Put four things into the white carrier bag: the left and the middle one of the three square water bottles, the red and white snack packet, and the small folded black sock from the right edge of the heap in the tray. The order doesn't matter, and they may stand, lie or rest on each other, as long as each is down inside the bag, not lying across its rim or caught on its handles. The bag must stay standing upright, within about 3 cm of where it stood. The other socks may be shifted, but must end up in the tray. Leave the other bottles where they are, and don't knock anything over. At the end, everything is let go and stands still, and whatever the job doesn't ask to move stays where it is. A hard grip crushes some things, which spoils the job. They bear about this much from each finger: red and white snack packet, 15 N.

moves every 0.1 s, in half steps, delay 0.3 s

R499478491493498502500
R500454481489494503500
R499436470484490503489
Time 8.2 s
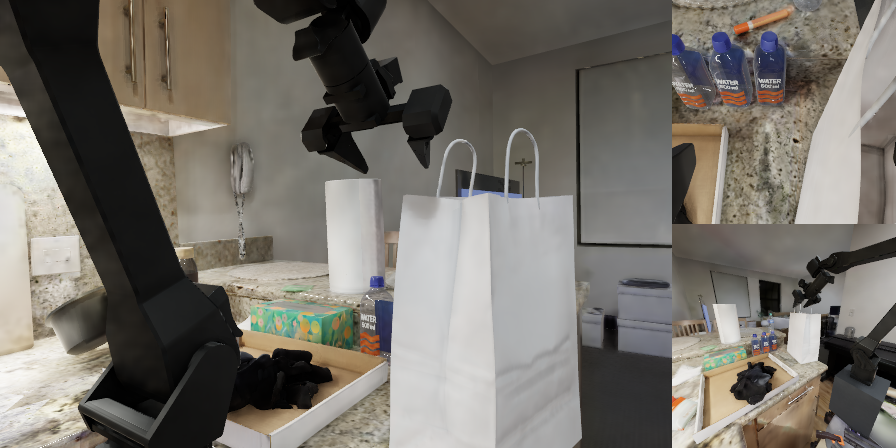C502 R520487393544565562582499443087

R503434465484490505489
R502428461481490506481
R505426459482490505483
R502456475489494503491
R500486494496498501510
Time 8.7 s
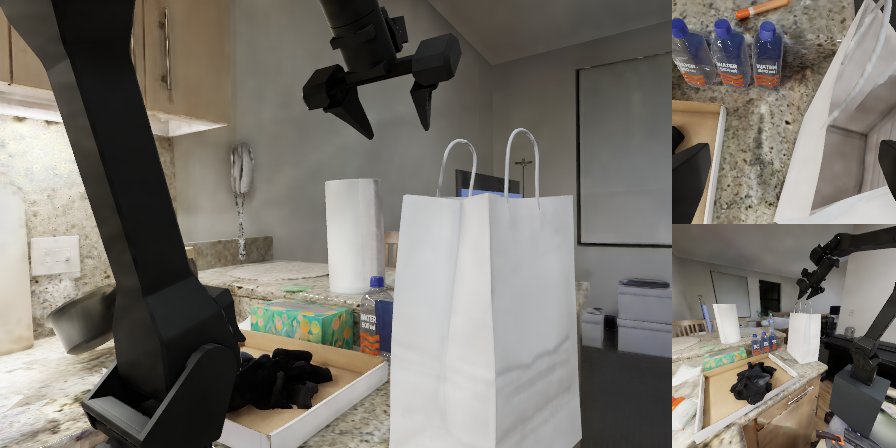C502 R520475388537573557586496448070

R499500502
hold
hold
hold
R505500510
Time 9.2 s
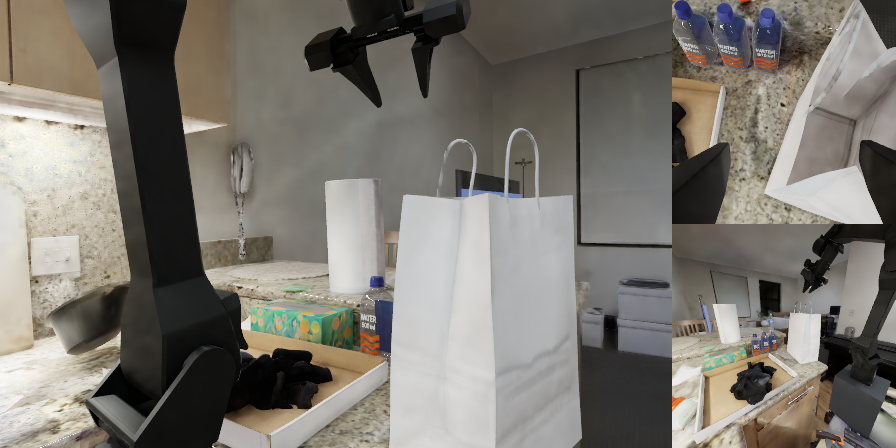C502 R521467384533578553588495453056

R519508533503498499500
R532520569
R544536605504496499500
R549552634506494500500
R546568654507494498500
R534586673509492499500
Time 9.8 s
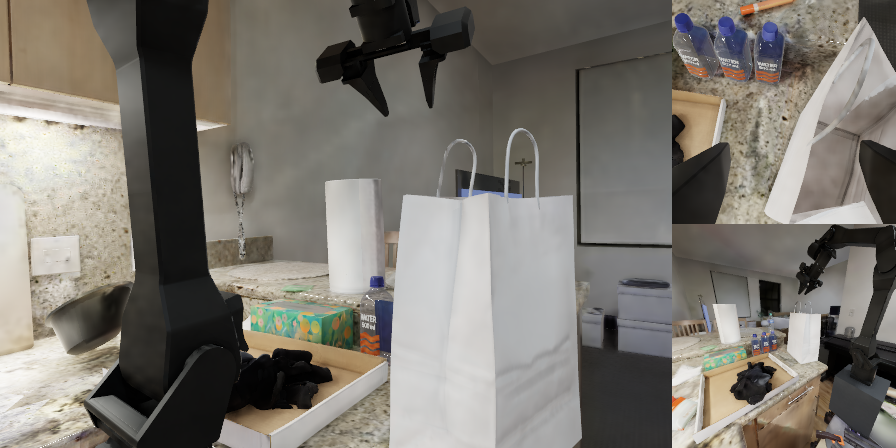C502 R525470393533577555588495454056

R521602681509492497500
R502618680509492499500
R483630673509492499500
R469632658510492501500
R457626637510492501500
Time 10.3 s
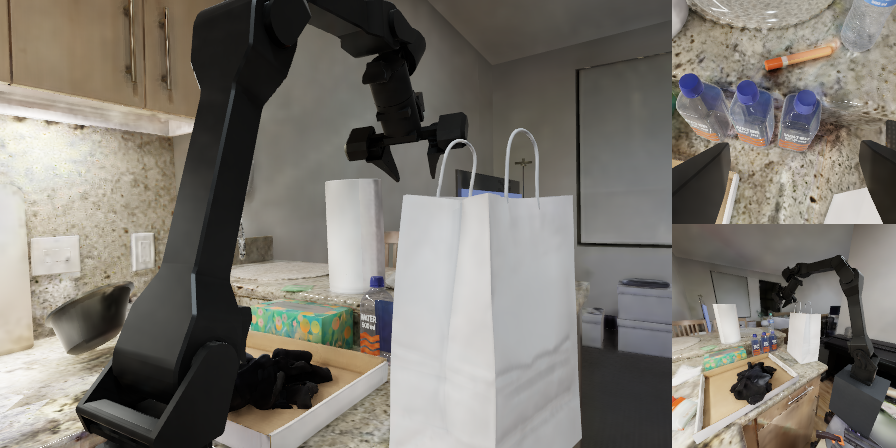C502 R533492434531573562591496459056

R451618612508494501500
R452602588506496500500
R463578562506496500500
R476546536
R492518512
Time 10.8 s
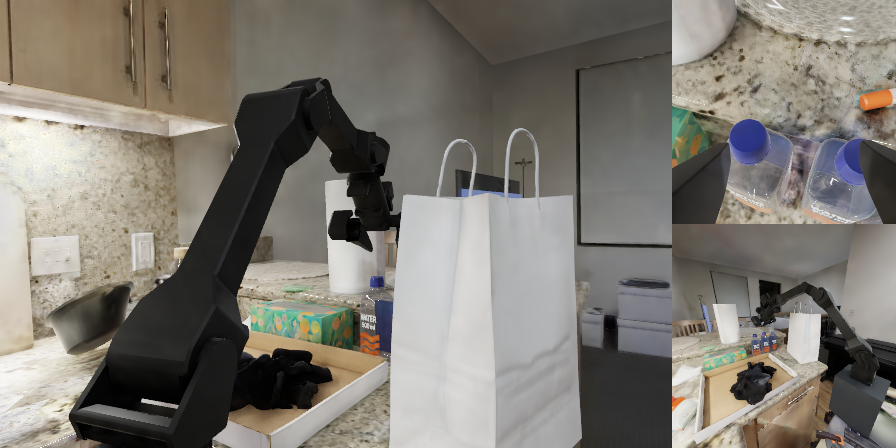C502 R523524468526568568594499465056

hold
hold
hold
hold
R506516508
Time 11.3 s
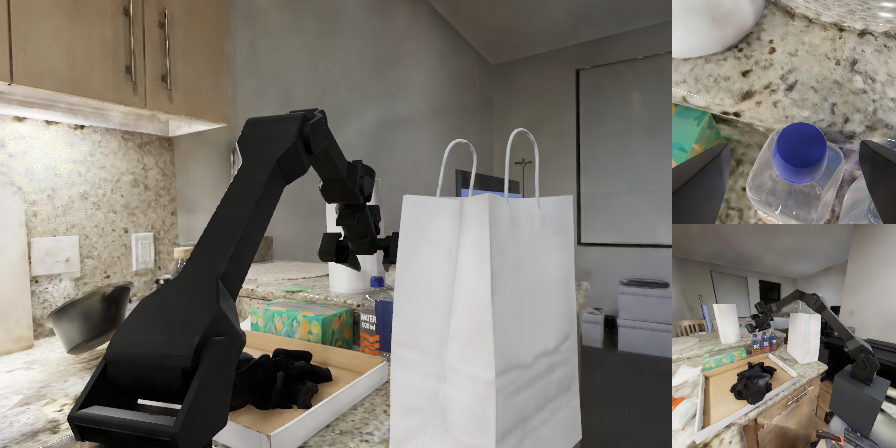C502 R518533474525567570594499467056

R513546523
R514554528
R508534515
R503504505
R499496502
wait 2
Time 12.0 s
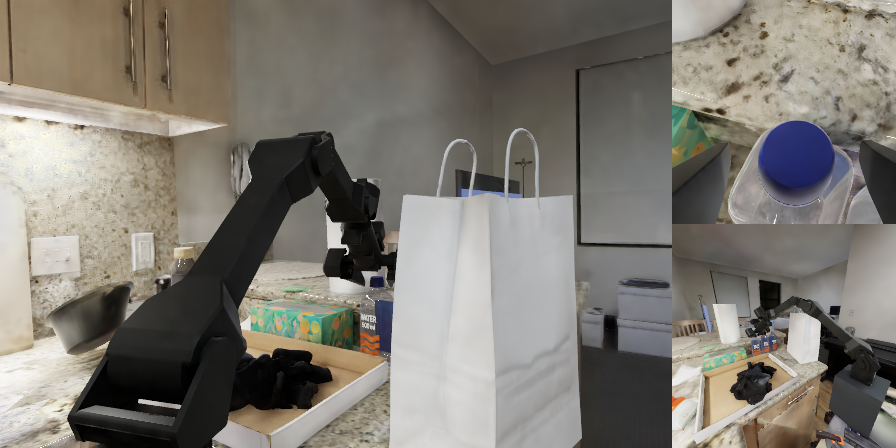C502 R521541477526567570594499466056

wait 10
R500500500500500500460
R498500499500500500460
R500500500500500500460
R500500500500500500474
R502498501500500500475
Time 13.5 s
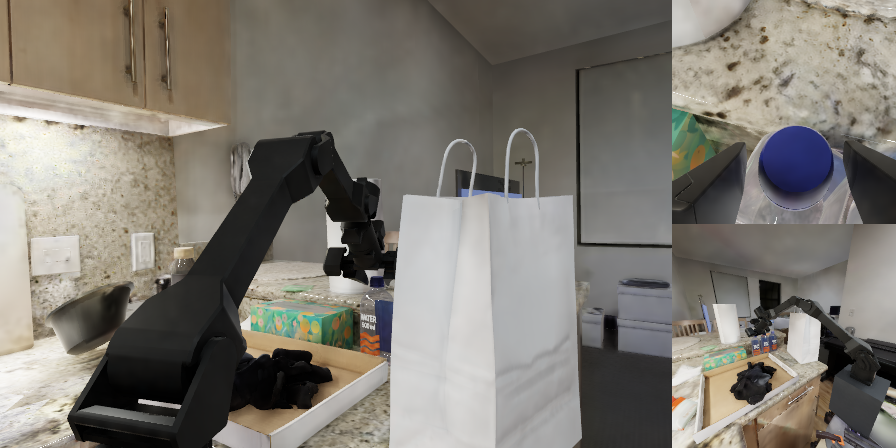C502 R521541478526567570594499466035

R500500500500500500475
R495468490
R490438480
R487408464502502501490
R485400451503504499490
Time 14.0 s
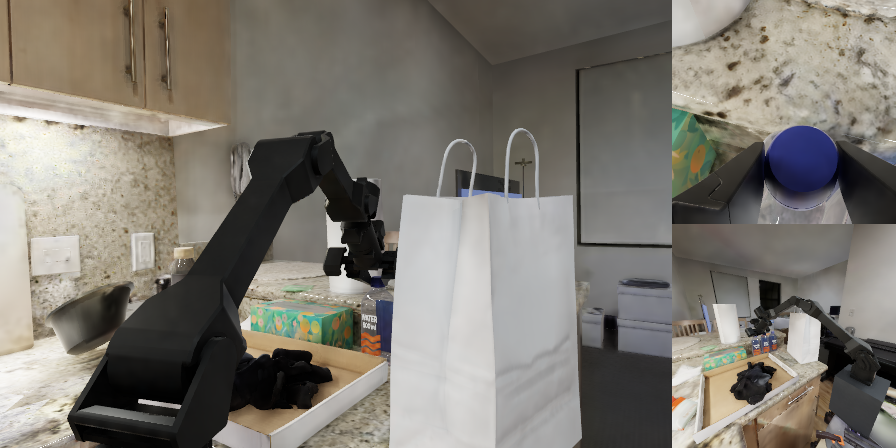C502 R521540477526567570594499466026

R487406437503510499490
R489410431505514497490
R489416425507516498490
R489416423507516498490
R493422418505516497490
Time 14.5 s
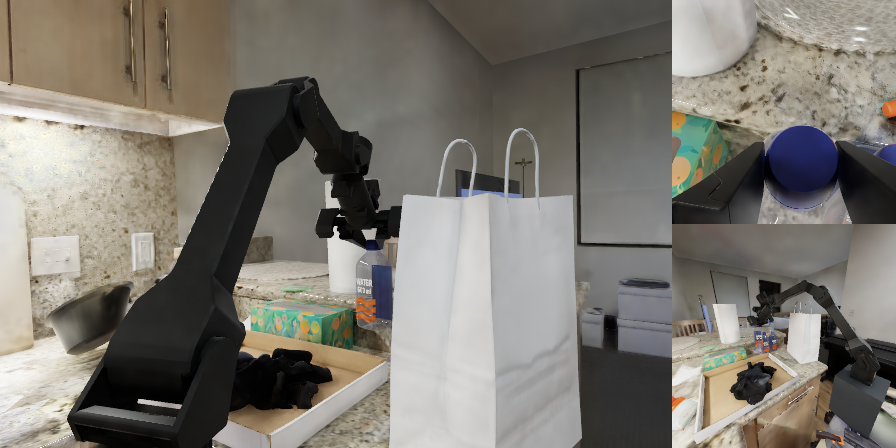C502 R518518467529565570593499462026

R494422416505516497490
R494424414507516498490
R494426414507516498490
R497426413507516498490
R498428411505516497490
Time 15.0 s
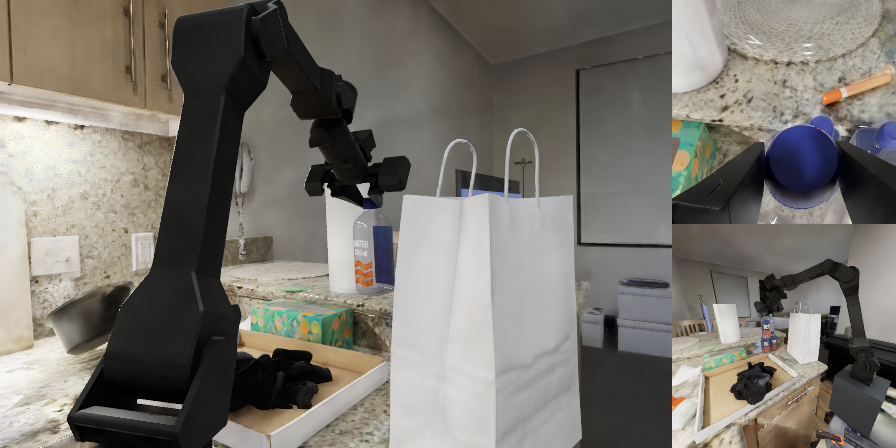C502 R516497447540561568587499450026

R498428409505516497490
R501428408505516497490
R501430408507514498490
R503430408507516498490
R505430409507516498490
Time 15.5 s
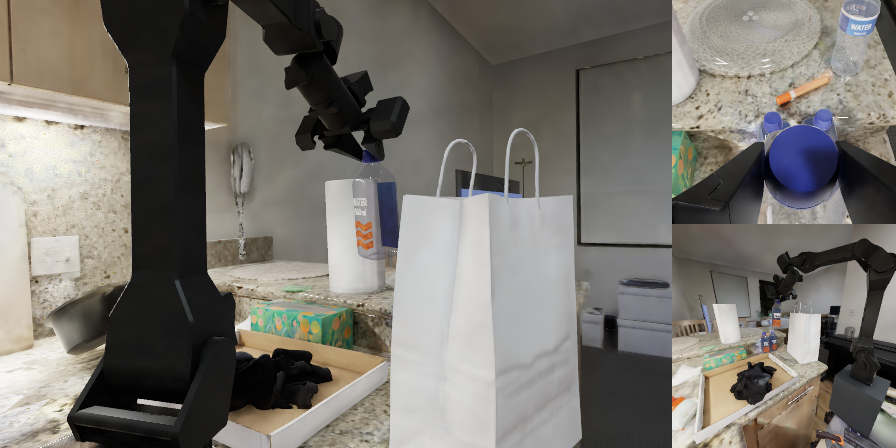C502 R515478426551556565579500439026

R507430408505516497490
R510432406506516496490
R510432406508516496490
R511430407507516498490
R515430408507514498490
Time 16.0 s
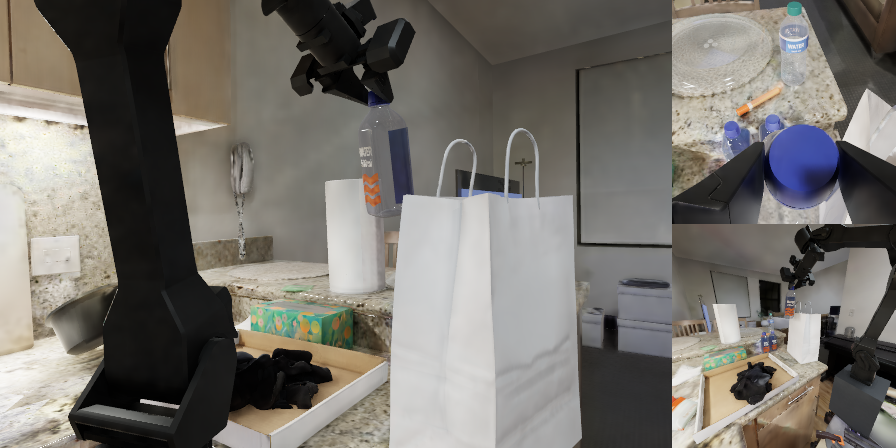C502 R517461403561552560570501429026

R521430410505514497490
R524430413505514497490
R532430416507516498490
R541430421507516498490
R525458456505508497490
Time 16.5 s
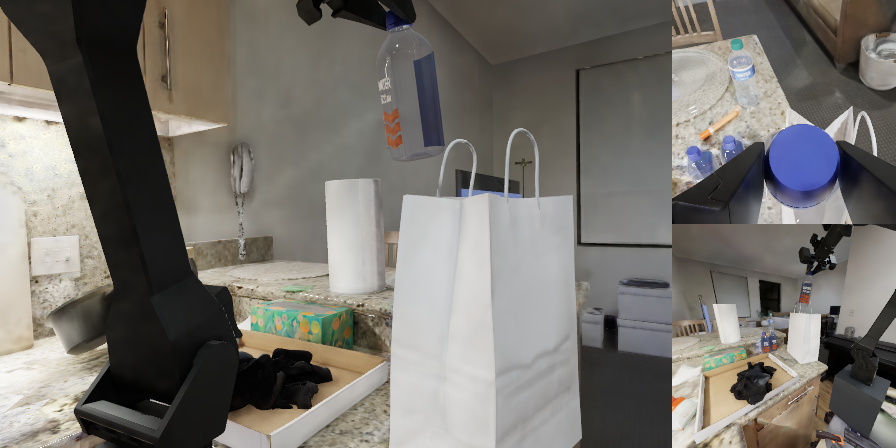C502 R522443381570547554560505420026

R507486485
hold
hold
R502500501
R508504507
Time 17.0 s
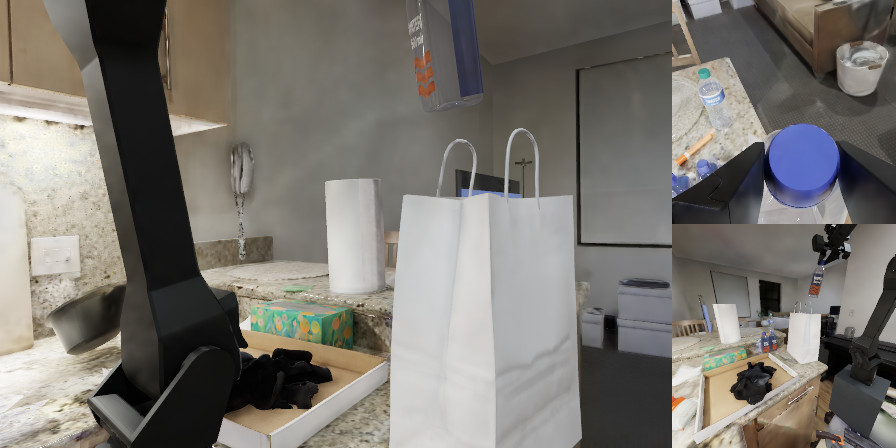C502 R528432369574544551553507416026

R517514518498498499490
R525524527
R532534536497496501490
R538542540498494499490
R541552543498494499490
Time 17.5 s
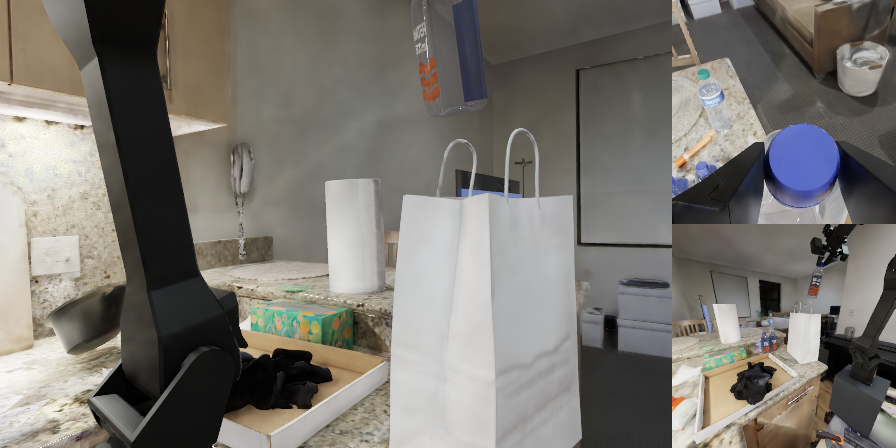C502 R530434371574544550553507416026

R540564545498494499490
R541574543498494499490
R538582540498494499490
R534590536498494499490
R530594531498494499490
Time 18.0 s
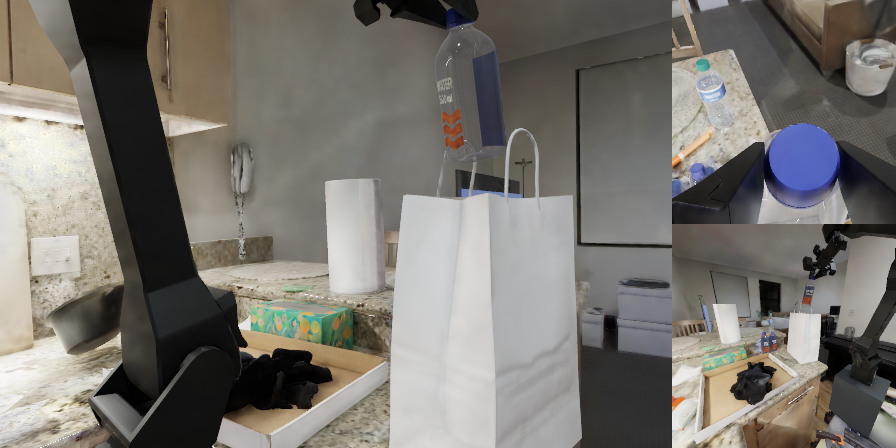C502 R540448381572545553557505418026

R524598525498492499490
R517598518499492497490
R511596512499494497490
R506590508498496499490
R501582503498496499490
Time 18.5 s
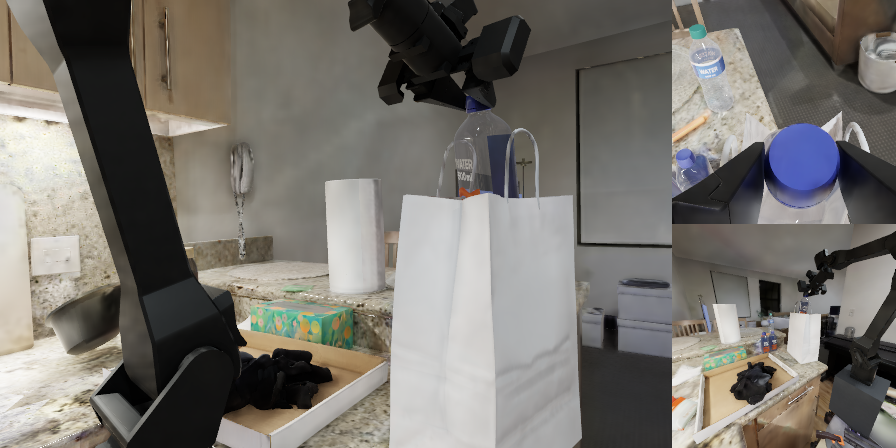C502 R547471388569546556561504421026

R496570499
R494558498500496500490
R494542498
R498522499
R500508500
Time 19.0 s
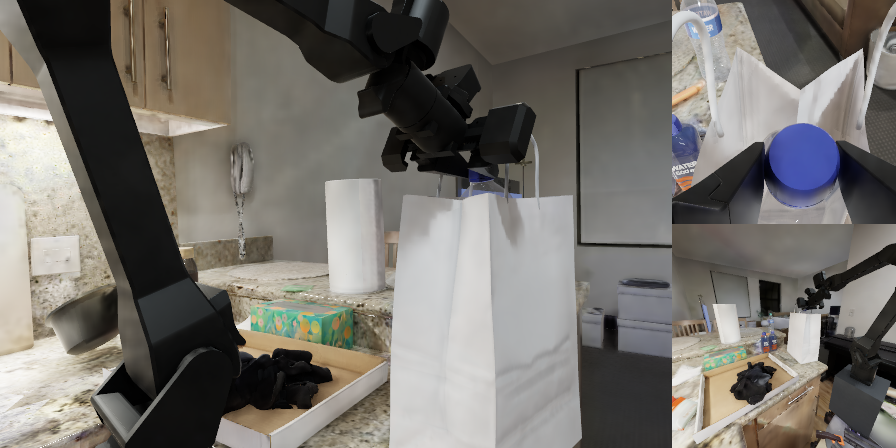C502 R547492389567546558564503423026

hold
hold
hold
hold
R498500499498498499515
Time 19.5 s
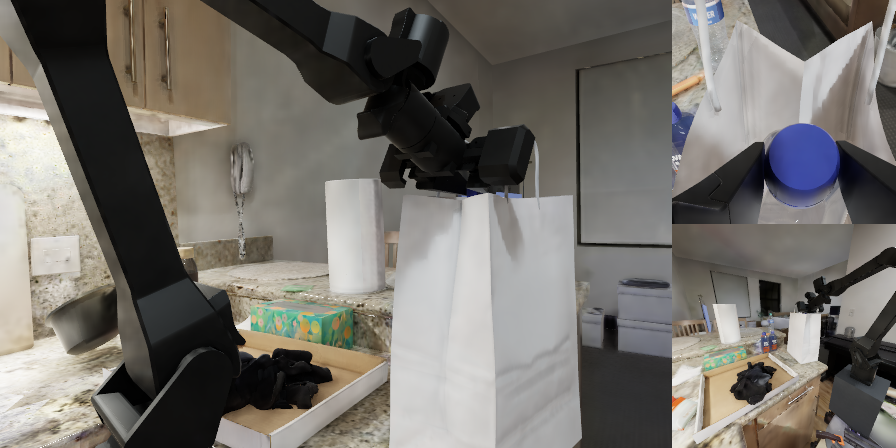C502 R547496389566546559565503424026

R500500500499498497515
R500500500501500498514
hold
hold
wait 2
R489470496495498503500
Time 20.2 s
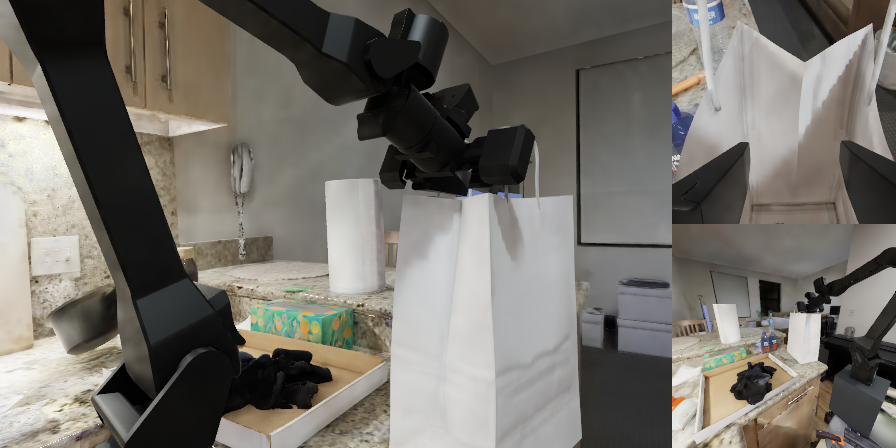C502 R547496389567545559566502424039

R478438491491496503500
R459410489489494503500
R445408488489494503500
R434412489486496504509
R430416490486496504509
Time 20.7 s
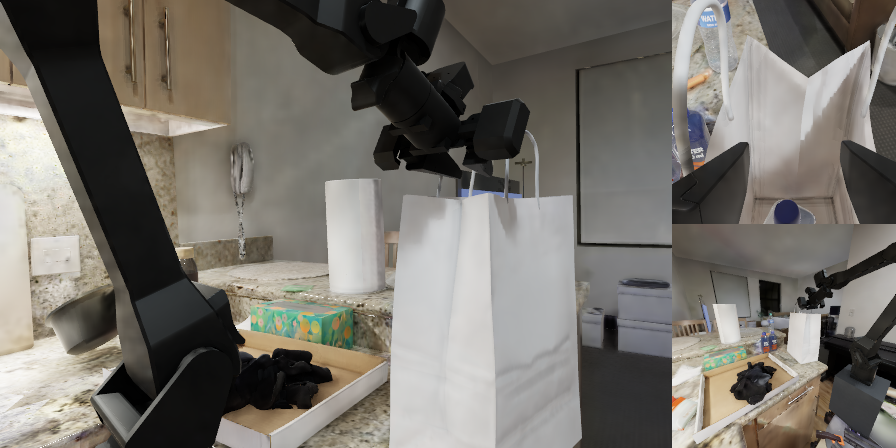C502 R544488388565549559567501426040

R425418490486494504512
R423420492486494504506
R453454495491496503500
R486486498
R504504501
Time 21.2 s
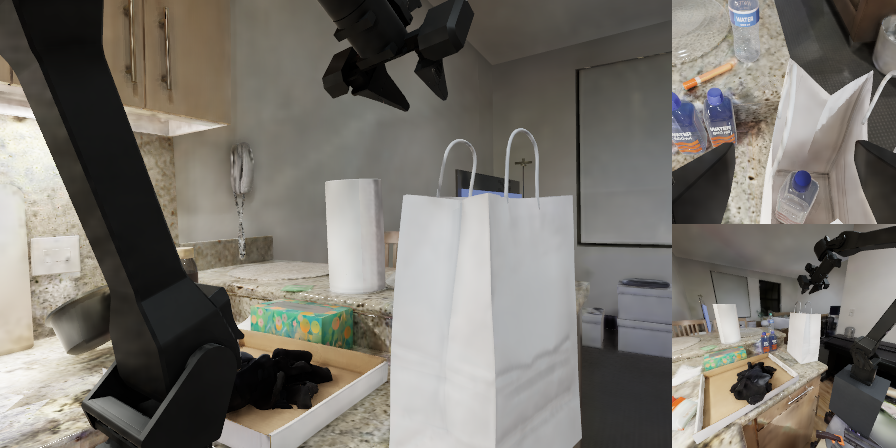C502 R527466386560557556571493430055

hold
hold
R503500509
R513510532
R526520563499496502500
R537536594499492504500
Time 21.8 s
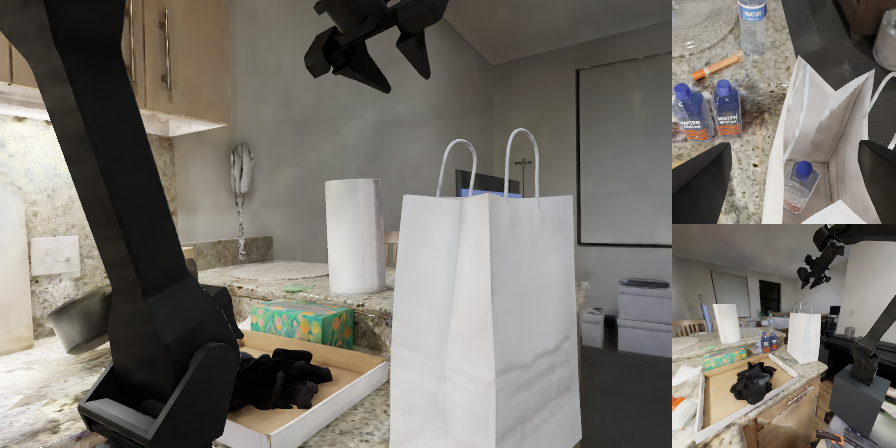C502 R523462385559559555572492431055

R543552619498490506500
R544570641498488506500
R543588651498488506500
R536608655499488508500
R527626654499488508500
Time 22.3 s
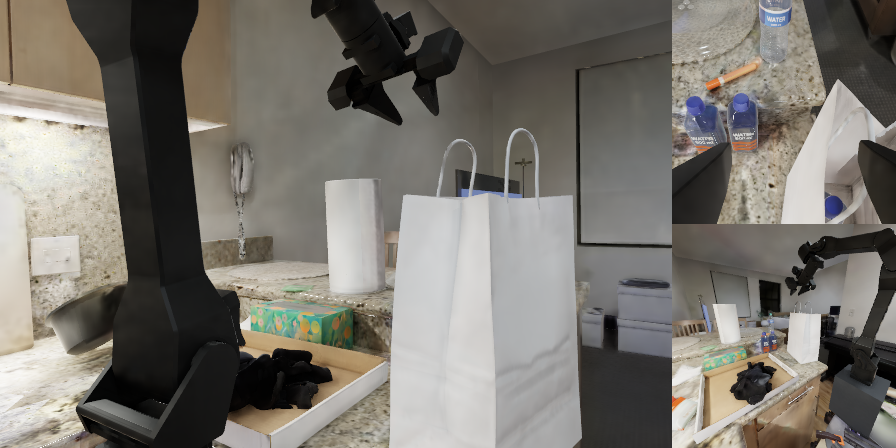C502 R531471406554562557576493435055

R520638645498488508500
R511644632498488506500
R503642613498488506500
R497632594498490506500
R493612573499492504500
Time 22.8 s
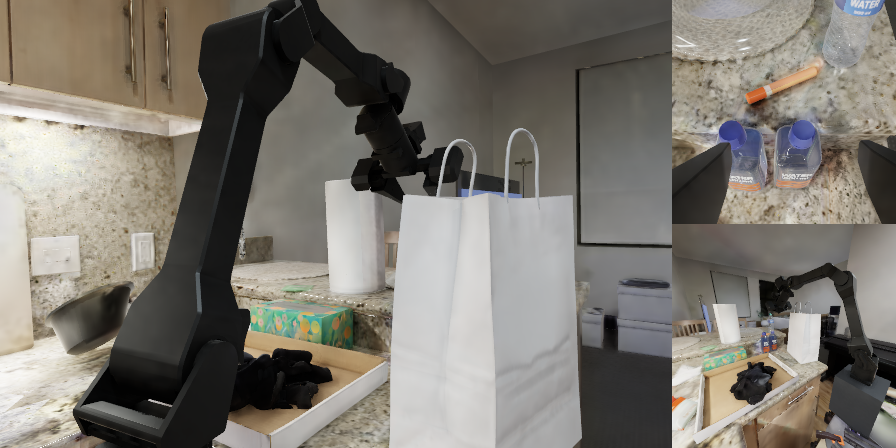C502 R537502443544566561582497443055

R492586550499494504500
R495552528
R498520512
hold
hold
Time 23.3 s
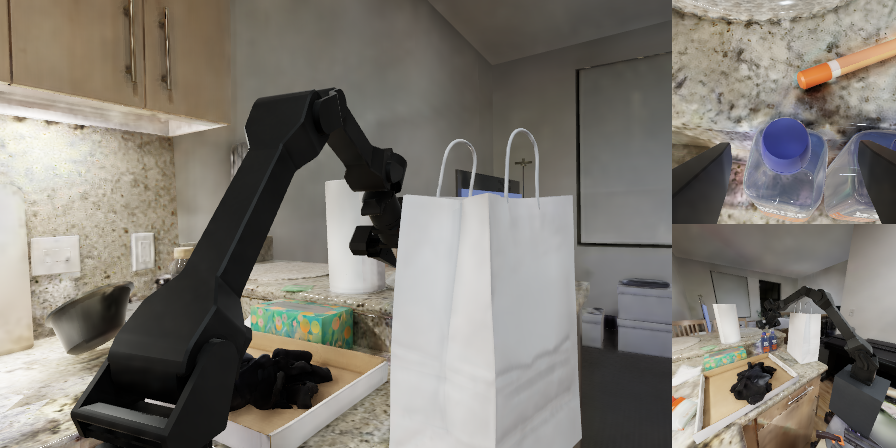C502 R536531462537569563587499450055

hold
hold
R506518508
R518552527
R520564534
R511538518
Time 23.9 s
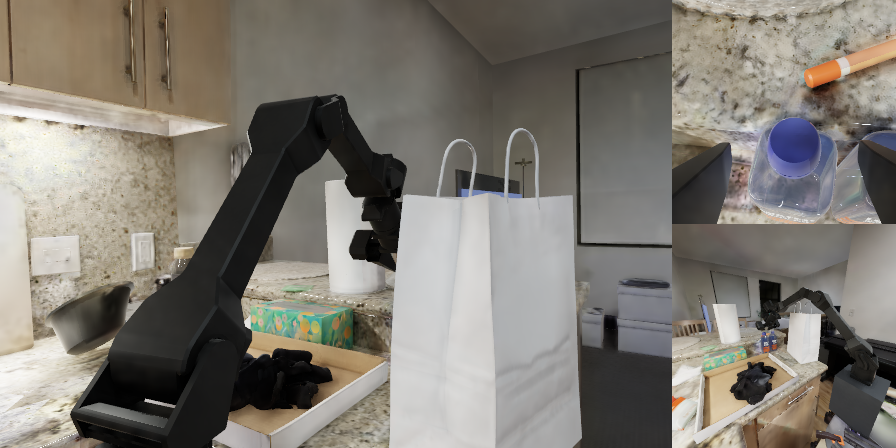C502 R536532463536569563587500450055

R503508505
hold
hold
hold
hold
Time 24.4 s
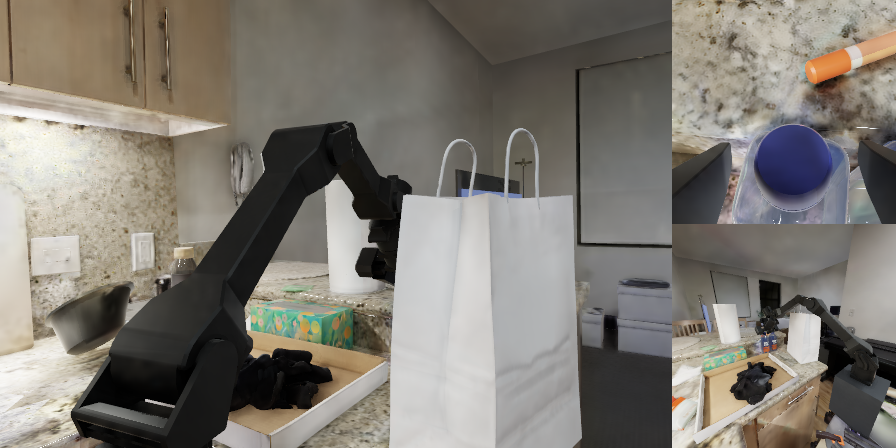C502 R539541467537569563586500450055

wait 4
R500500500500500500460
R497500501500500500460
R500500500500500500460
R500500500500500500474
R500500500500500500474
R500500500500500500475
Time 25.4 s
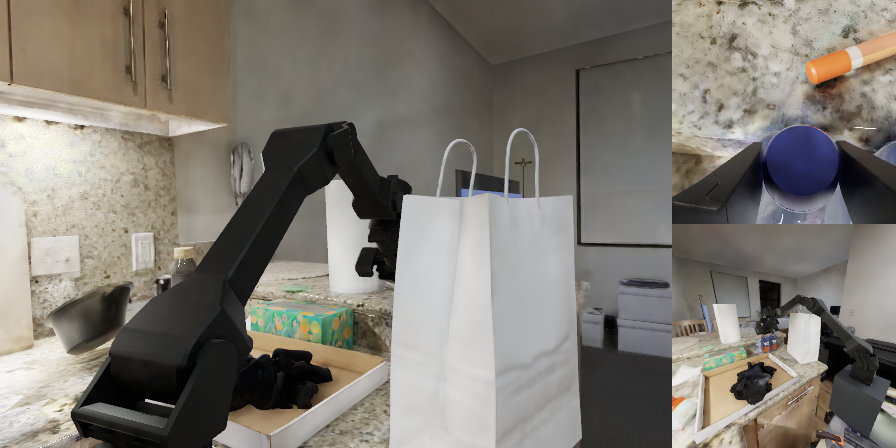C502 R538541467537569563586500450027

R492468491
R487436483
R479408468503502499490
R474396458
R474402445503504497490
R473406441506506496490
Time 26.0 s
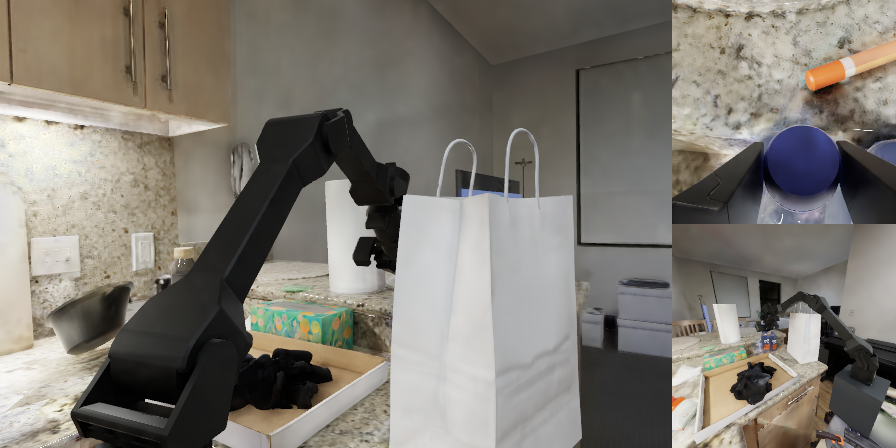C502 R537533465536569563587500450027

R473412434506508496490
R472412430506508496490
R474414426506506496490
R476416425508506496490
R477418421508506496490
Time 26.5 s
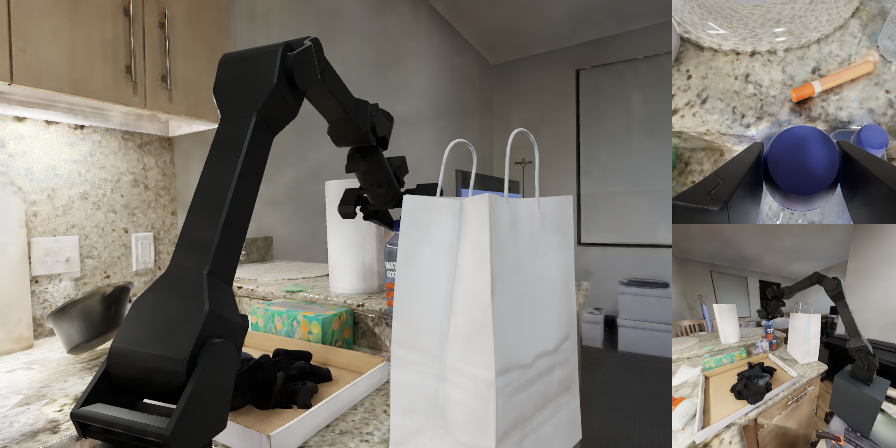C502 R530509451541565564584499446027

R478420419506508496490
R479422417506508496490
R481420416506508496490
R485422417506506496490
R486422415506506496490
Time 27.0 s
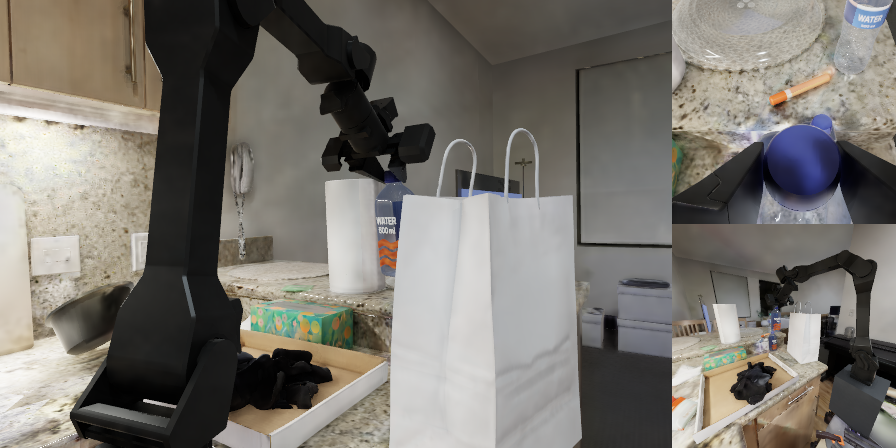C502 R525487432547559565581499442027

R488422414508506496490
R488422414508508496490
R493424411506508496490
R495424412506506496490
R501424412506506496490
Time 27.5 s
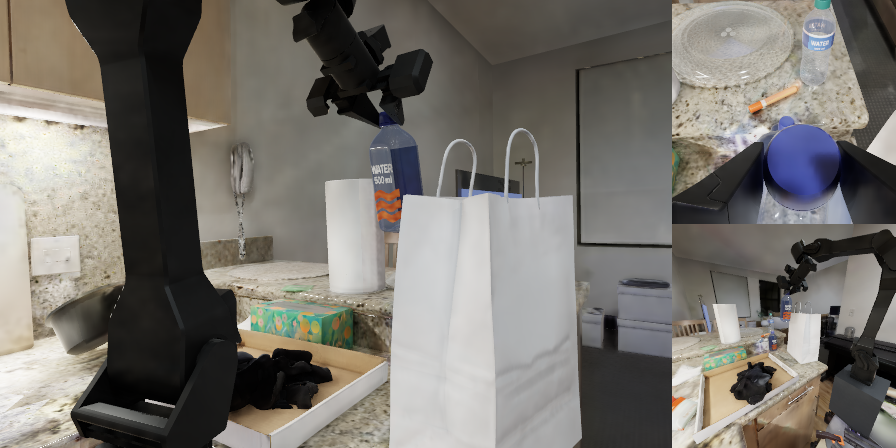C502 R521467412553554565578500437027

R503424413508506496490
R512424411508506496490
R518424413506506496490
R534426416506506496490
R544430422506506496490
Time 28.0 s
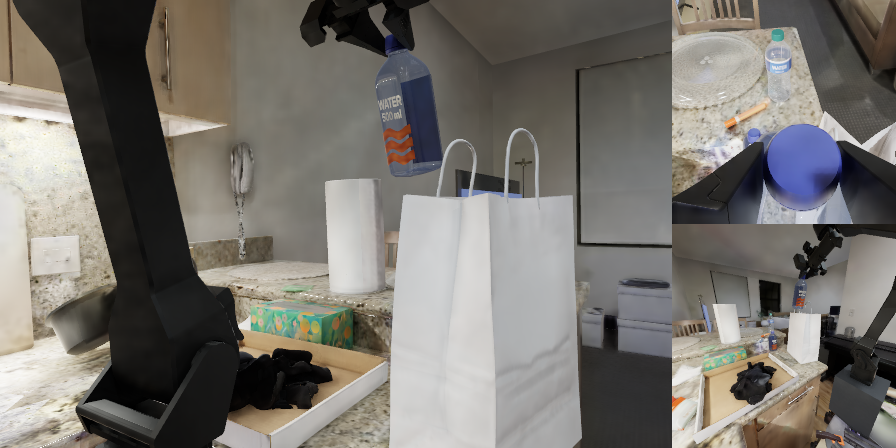C502 R522447390559548565574501432027

R529460455
R509486486
hold
hold
hold
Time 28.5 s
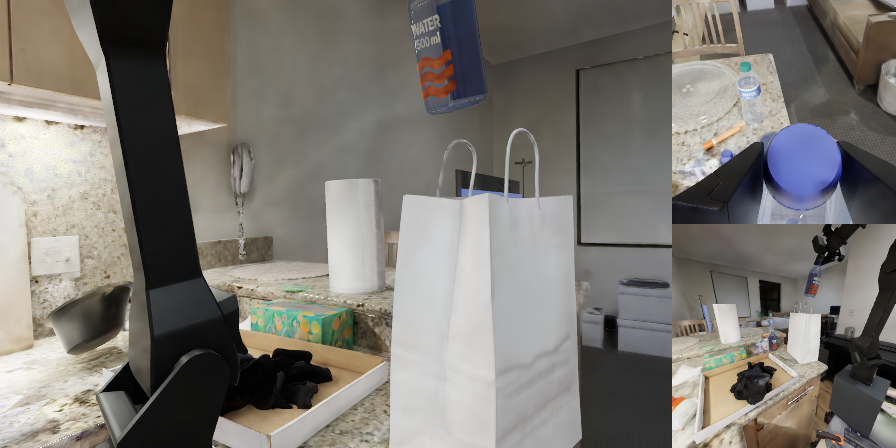C502 R530432374563543565571502430027

R503506503
R513520511497500503490
R529540522494500506490
R540560532491500510490
R548582541488498511490
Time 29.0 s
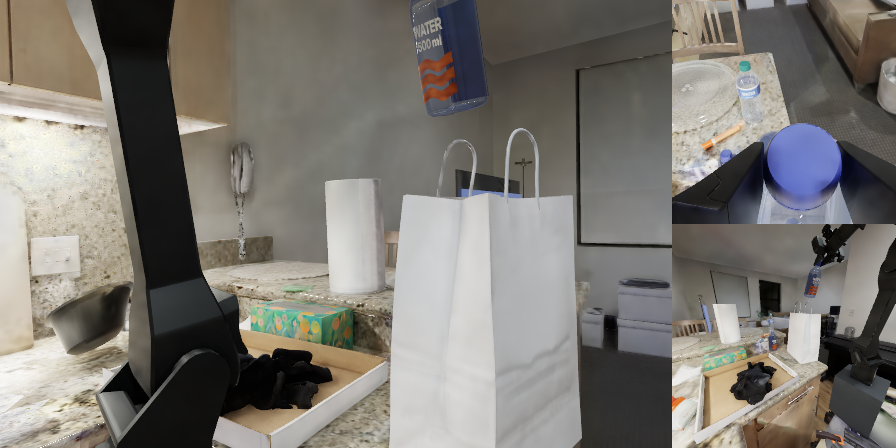C502 R530433374562544565571502430027

R549598543487498513490
R548614541487498515490
R544628540485498514490
R535634535485498514490
R525636525485498514490
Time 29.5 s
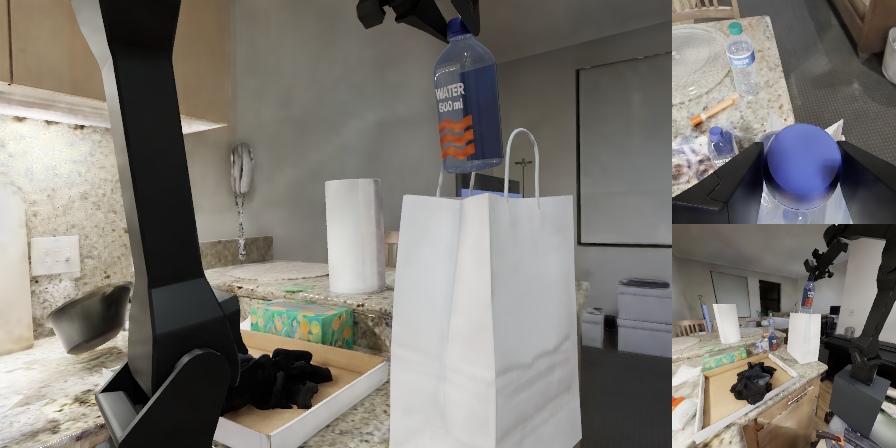C502 R540452383557555561571503430027

R515630518485496514490
R509620511486496512490
R504600508489498509490
R501574504494500506490
R498544499
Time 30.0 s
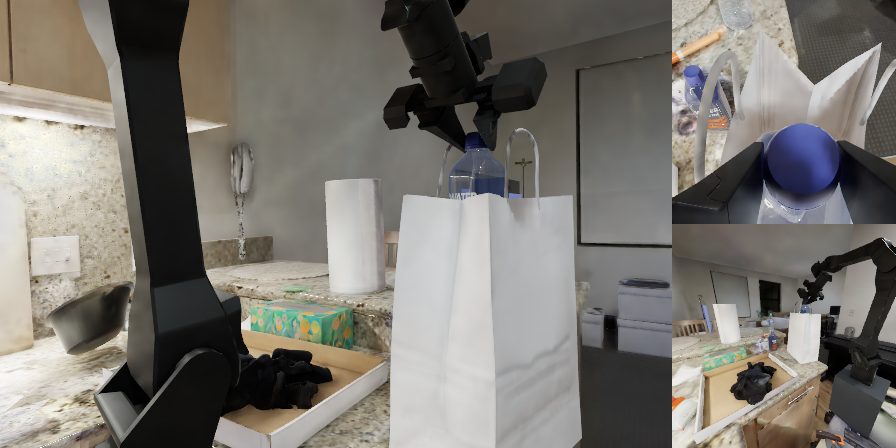C502 R546485389548569554573503431027

R498516499
hold
hold
hold
hold
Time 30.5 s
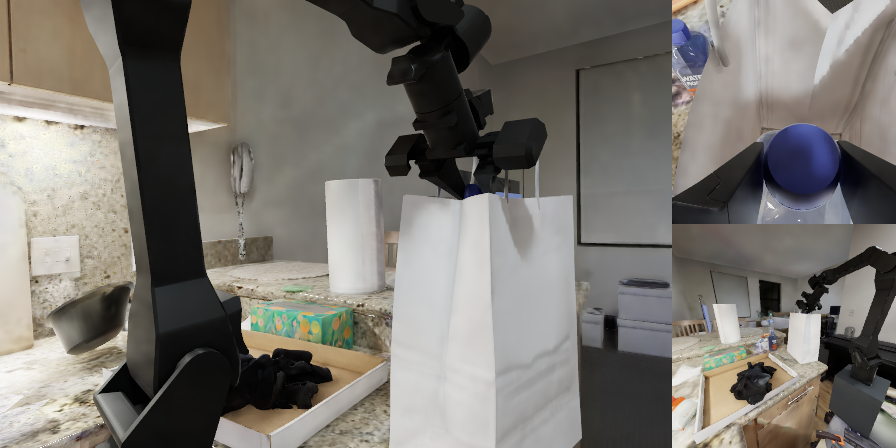C502 R546499389545573551573502432027

R500500500497500501515
R500500500497498501515
R503500499500500500514
hold
hold
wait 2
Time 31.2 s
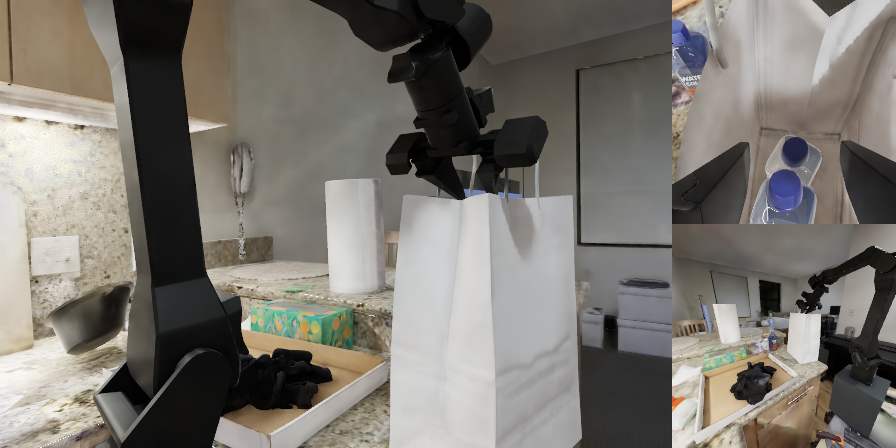C502 R546498389545573551573502432039

hold
R487468494494496498500
R477434488490492497500
R456412481487490496500
R442406477485490495500
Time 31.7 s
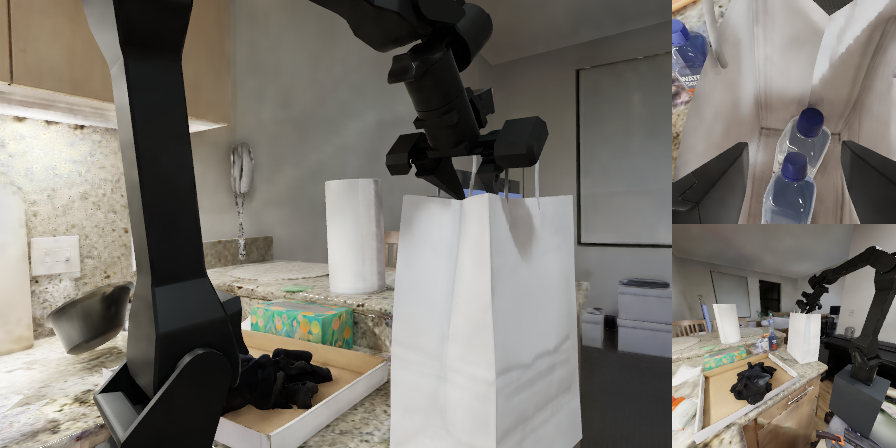C502 R546498389545574551573502432040

R428410474484488497500
R425414473484488497500
R420422476485488495506
R416426475485488495506
R451458484490494499500
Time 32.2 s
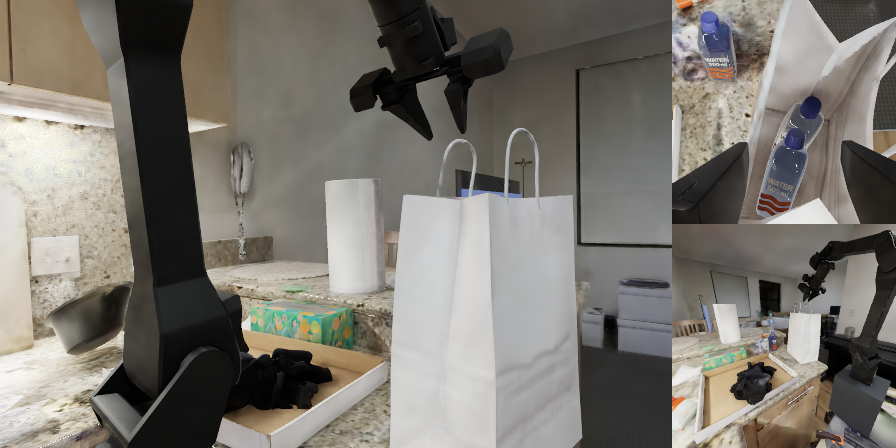C502 R533476385542578546580492440040

R484486493
R504502501
hold
hold
R501508509500498500500
